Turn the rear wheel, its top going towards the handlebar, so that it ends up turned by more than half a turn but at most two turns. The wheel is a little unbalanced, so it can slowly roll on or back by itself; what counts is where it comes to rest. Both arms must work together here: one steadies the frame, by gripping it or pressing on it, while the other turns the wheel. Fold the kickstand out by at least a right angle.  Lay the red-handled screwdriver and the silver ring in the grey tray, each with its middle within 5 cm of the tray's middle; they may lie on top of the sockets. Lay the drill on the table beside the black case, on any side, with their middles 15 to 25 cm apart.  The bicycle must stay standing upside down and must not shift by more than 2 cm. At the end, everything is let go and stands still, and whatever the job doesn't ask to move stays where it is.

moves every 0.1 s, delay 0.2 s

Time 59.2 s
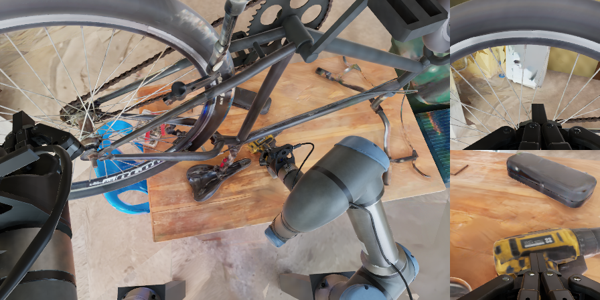C569 R542775360467557575592500540001 L438579293459531586589492545000

R510491483488499495540
R514494475484499493540
R514498473482499493540
R511501478486499494529
R508501485490499496516
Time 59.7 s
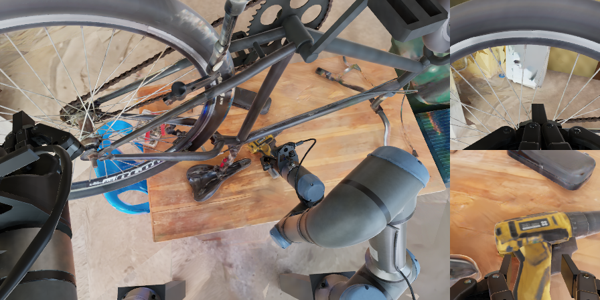C569 R547773352472573562591500541064 L438579293459531586589492545000

R504501493496500498500
R502500497
hold
hold
hold
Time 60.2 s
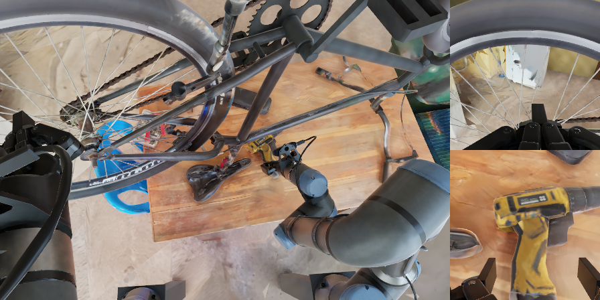C569 R549773348475579556591500542080 L438579293459531586589492545000

R499502501
R499505502
R498508502
R498510503
R498508502
R498509503500501500500
R498509503
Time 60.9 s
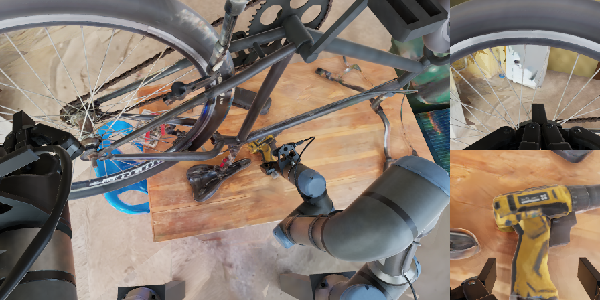C569 R548776349475579556591500542080 L438579293459531586589492545000

R498509503
R498508502
R499509501
R499509501
R499509502
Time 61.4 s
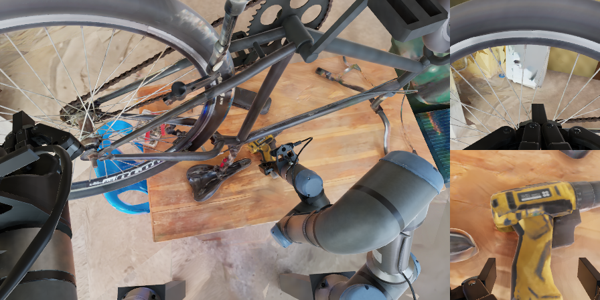C569 R547779350475579556591500541080 L438579293459531586589492545000

R499510502
R499509502
R500509501
R500509502
R500509501
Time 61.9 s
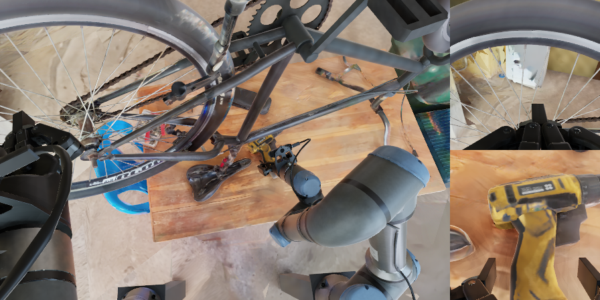C569 R547783350475579556591500541080 L438579293459531586589492545000

R500508501
R500507501
R500506501
R500503501
hold
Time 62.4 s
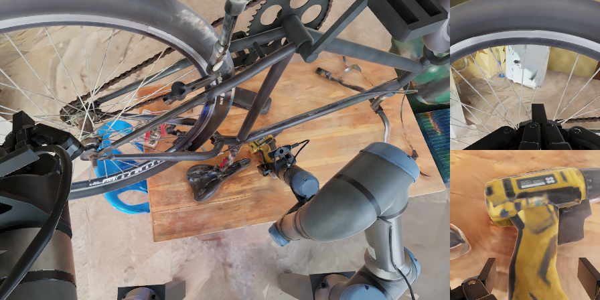C569 R547786351475579556591500541080 L438579293459531586589492545000

hold
hold
R500500500500501500460
R500499499500501500460
R500497499500501500460
R500496499500500500460
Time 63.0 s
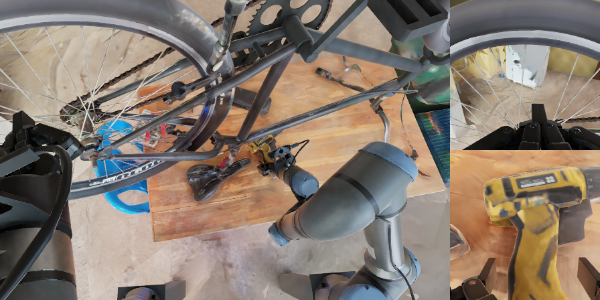C569 R547786351476579556592500540064 L438579293459531586589492545000

R501496500500500500460
R500496500500500500460
R500497500500500500460
R500497500
R500498500
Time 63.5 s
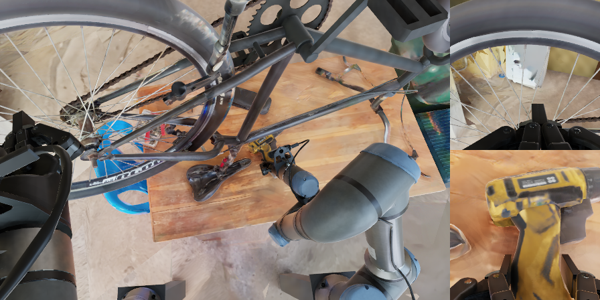C569 R547785350476580556592500540051 L438579293459531586589492545000

R500498500
R500498501
R499498501
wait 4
R500498501502500501490
R500496501503500502490
R500491502507500503490
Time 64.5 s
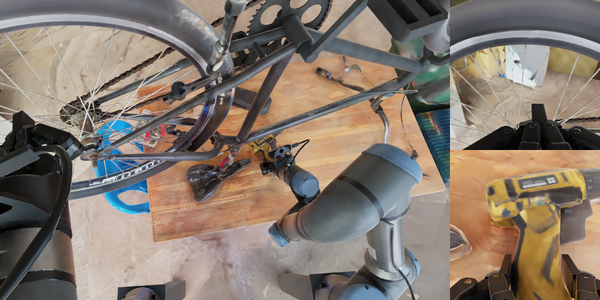C569 R547785350476579556592500540051 L438579293459531586589492545000

R500489502509500503490
R499486505512500504490
R498486507512500505490
R497490512511500504490
R497494515508500503490
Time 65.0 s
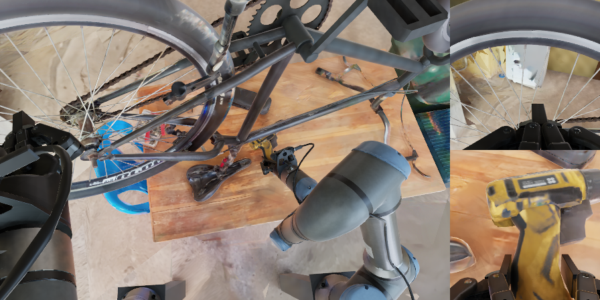C569 R546778353471568568592500540051 L438579293459531586589492545000

R495499520506500502490
R495501522504500502490
R495503521503500501490
R496502519502500501490
R498503512
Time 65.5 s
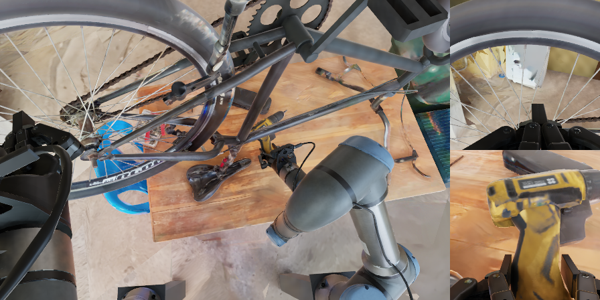C569 R544777361468560574592500540051 L438579293459531586589492545000

R499503508
R500503503
R500502502
R501502500
R501502499
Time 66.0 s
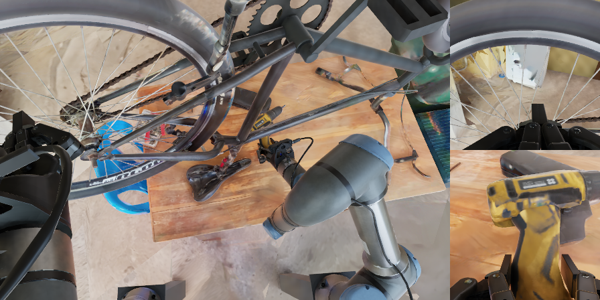C569 R542777365468558575592501540051 L438579293459531586589492545000

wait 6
R500501500
R500502500
R500505500
R499507501
R499509501
R499509501
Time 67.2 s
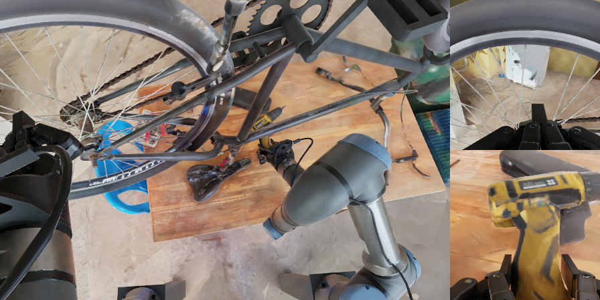C569 R543779365468559574592500540051 L438579293459531586589492545000

R500509500
R500508501
R500506501
R500505501
R500502500
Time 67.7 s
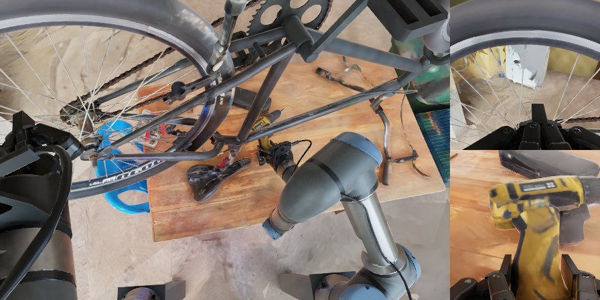C569 R543783365468559574592500540051 L438579293459531586589492545000

hold
hold
hold
R500501500501500500532
R500500500501500500532
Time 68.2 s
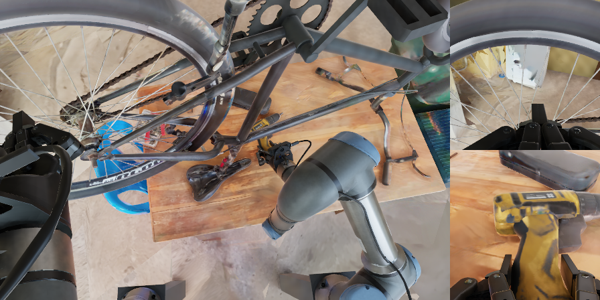C569 R543783365467558574592500540050 L438579293459531586589492545000

R500500500501500500532
R500500500500500500524
R500499500500500500512
hold
R501497498
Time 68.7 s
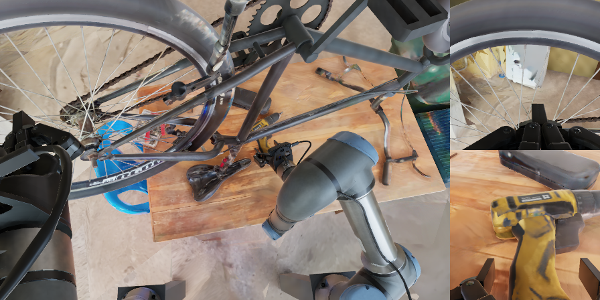C569 R543783365468558575592500540082 L438579293459531586589492545000

R501496497
R503490492
R505485488
R509480477
R511477471
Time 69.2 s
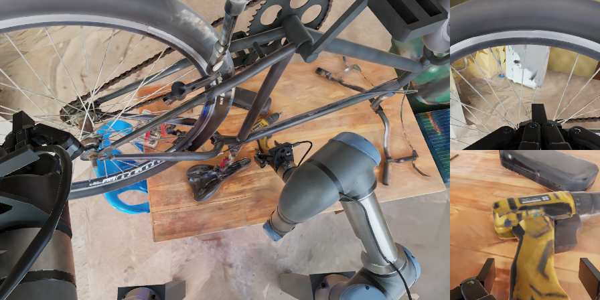C569 R544780363468558575592500540082 L438579293459531586589492545000

R514477462
R516478458
R516482459
R514485463
R510490475
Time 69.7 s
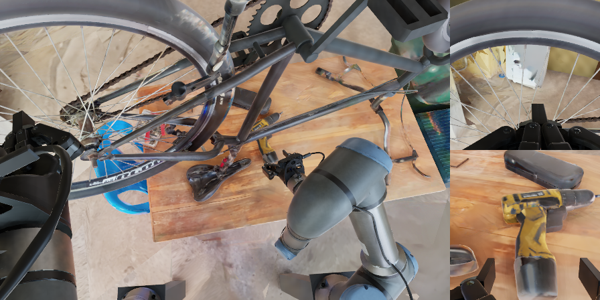C569 R550772348468558575592500540082 L438579293459531586589492545000

R507494482
R503497493
R501499496
hold
hold
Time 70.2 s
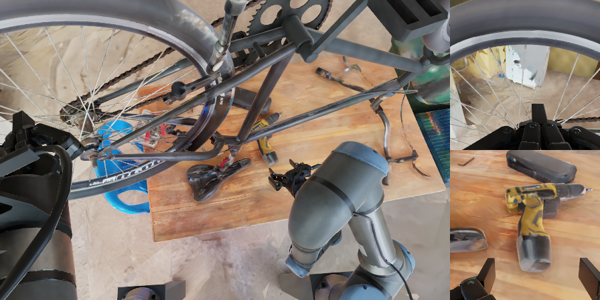C569 R554768339467558575592500540082 L438579293459531586589492545000

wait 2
L500500500500500500540
L500500500500500500540
L500500500500500500540
L500500500500500500540
L500500500500500500540
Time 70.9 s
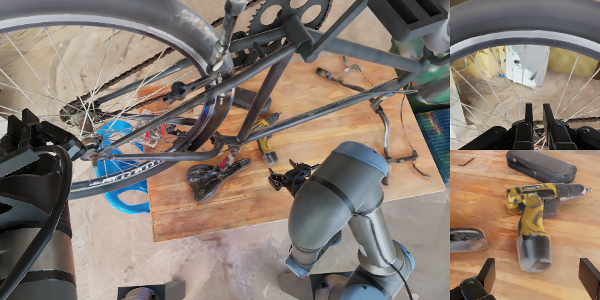C569 R554768339467558575592500540082 L438579293459531586589492545024

L500500500500500500540
L500500500500500500531
L500500500500500500519
L500500500500500500507
hold
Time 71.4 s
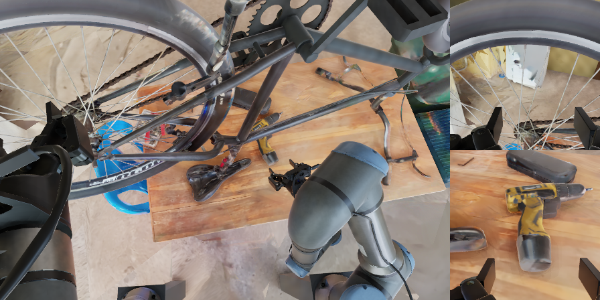C569 R554768339467558575592500540082 L438579293459531586589492545076

hold
hold
hold
hold
hold
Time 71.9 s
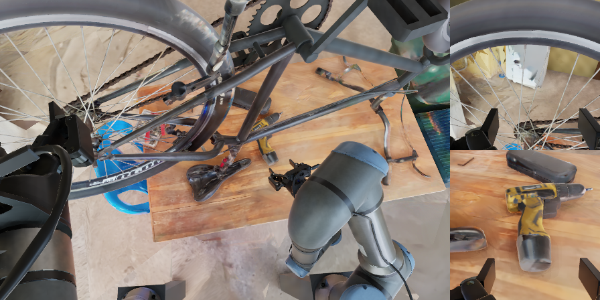C569 R554768339468558575592500540082 L438579293459531586589492545080

hold
hold
hold
hold
hold
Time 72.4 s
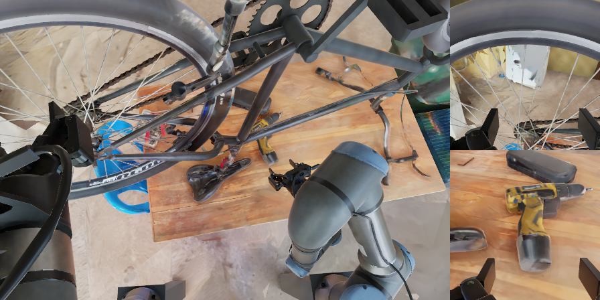C569 R554768339467558575592500540082 L438579293459531586589492545080

hold
hold
hold
hold
hold
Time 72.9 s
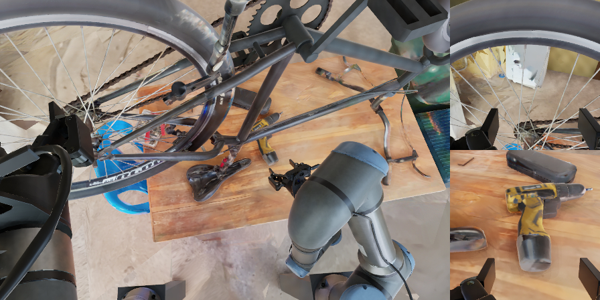C569 R554768339468558575592500540082 L438579293459531586589492545080

done
